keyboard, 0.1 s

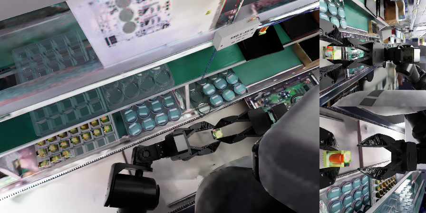R 205 644 103, -82 53 -21, -27 -5 96, 31. L 179 592 92, 91 30 28, 28 4 -96, 42. Camera 852, 0 95 30, 100 0 0

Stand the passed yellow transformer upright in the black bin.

R> x13
